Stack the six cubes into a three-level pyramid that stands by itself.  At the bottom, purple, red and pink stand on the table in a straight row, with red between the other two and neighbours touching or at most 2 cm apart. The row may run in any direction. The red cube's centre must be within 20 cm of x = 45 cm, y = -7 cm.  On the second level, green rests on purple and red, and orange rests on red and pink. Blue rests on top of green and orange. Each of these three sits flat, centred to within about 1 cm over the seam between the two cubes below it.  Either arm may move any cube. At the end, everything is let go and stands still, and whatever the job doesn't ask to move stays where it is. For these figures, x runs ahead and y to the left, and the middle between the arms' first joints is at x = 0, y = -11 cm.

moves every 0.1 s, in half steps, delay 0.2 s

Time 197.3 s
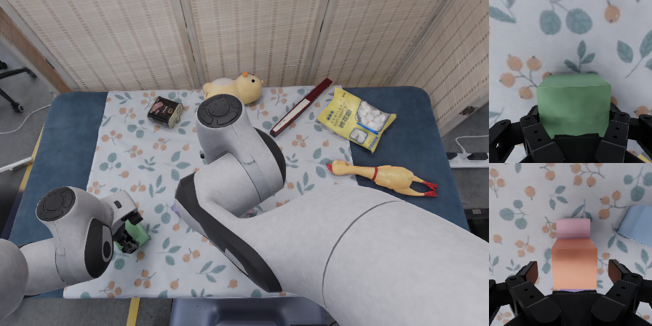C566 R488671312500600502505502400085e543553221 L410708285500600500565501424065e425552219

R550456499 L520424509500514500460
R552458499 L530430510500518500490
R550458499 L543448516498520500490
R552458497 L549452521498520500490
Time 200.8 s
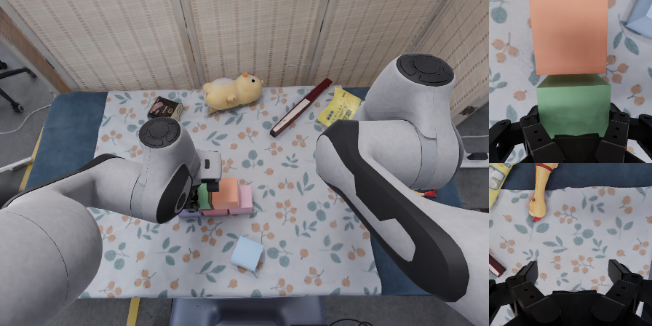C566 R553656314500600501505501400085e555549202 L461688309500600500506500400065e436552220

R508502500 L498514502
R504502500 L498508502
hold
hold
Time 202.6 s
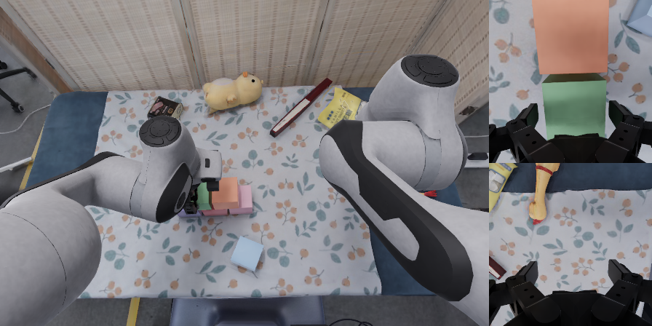C566 R554657314500600501505501400085e555549202 L461680309499600501503501400085e436551215

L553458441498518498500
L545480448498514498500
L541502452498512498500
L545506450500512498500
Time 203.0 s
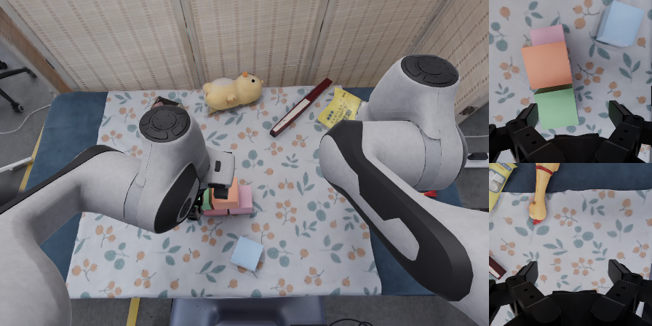C566 R554657314500600501505501400085e555549202 L470668299500600500490500401085e434549200

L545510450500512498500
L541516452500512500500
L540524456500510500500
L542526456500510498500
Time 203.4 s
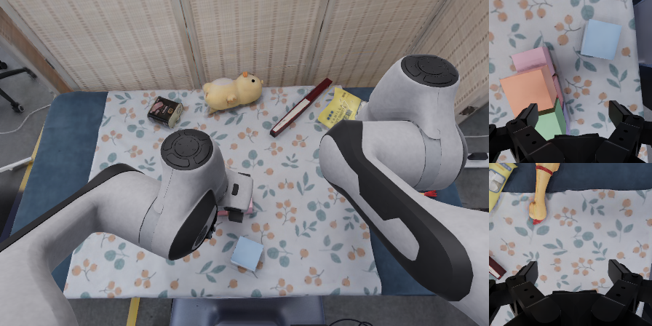C566 R554657314500600501505501400085e555549202 L480671288499600500480500402085e435549196

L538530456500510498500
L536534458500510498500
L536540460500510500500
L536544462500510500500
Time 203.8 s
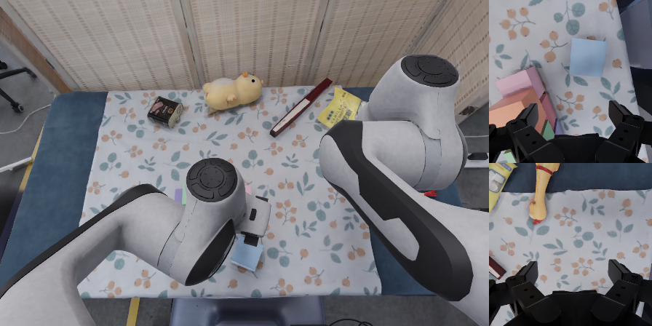C566 R554657314500600501505501400085e555549202 L487676280500600501473500404085e436549196

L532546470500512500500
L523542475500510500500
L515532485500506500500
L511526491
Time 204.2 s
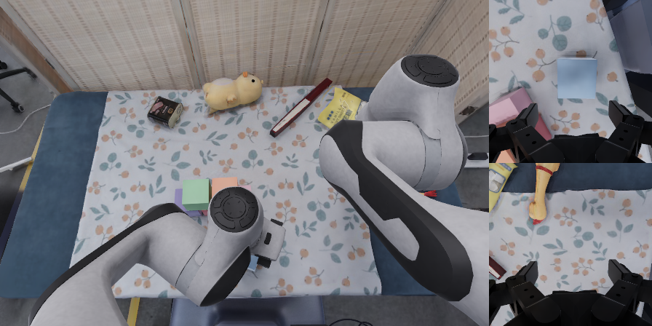C566 R554657314500600501505501400085e555549202 L494687273500600500465500406085e439549200

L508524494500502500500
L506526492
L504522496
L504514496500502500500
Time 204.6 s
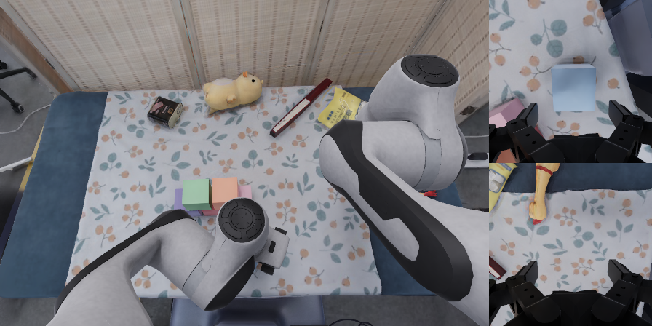C566 R554657314500600501505501400085e555549202 L495691272500600500464500407085e441550204

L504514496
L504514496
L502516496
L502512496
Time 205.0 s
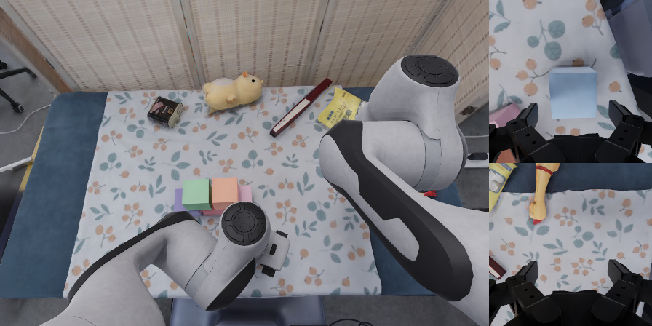C566 R554657314500600501505501400085e555549202 L496694271500600500463500407085e442550207

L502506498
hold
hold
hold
